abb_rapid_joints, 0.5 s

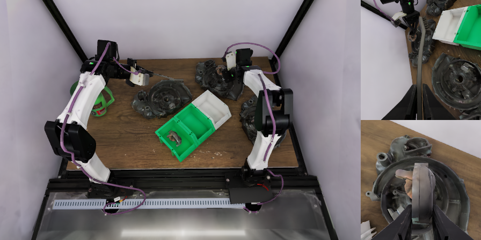R joints 0 111 82 -20 -9 -19, 517 -277 137, 65 15 -74, 33 -94 10, 22. L joints -12 100 97 -46 49 97, 401 91 299, 28 -81 -51, -66 23 -72, 6. Camera -141 -13 916, 46 -1 -89, -6 -100 -2
T_ROB_R: MoveAbsJ [0.0,110.9,82.1,-20.0,-8.9,-18.6], vmax, fine, tool0;
T_ROB_R: g_MoveTo 22.2;
T_ROB_L: MoveAbsJ [-12.2,100.3,97.5,-46.4,48.6,97.4], vmax, fine, tool0;
T_ROB_L: g_MoveTo 5.9;

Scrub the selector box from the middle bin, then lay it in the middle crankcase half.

T_ROB_R: MoveAbsJ [-0.4,111.7,80.1,-18.7,-12.7,-18.4], vmax, fine, tool0;
T_ROB_R: g_MoveTo 0.0;
T_ROB_L: MoveAbsJ [-11.7,98.5,97.3,-46.9,47.1,98.2], vmax, fine, tool0;
T_ROB_L: g_MoveTo 0.0;
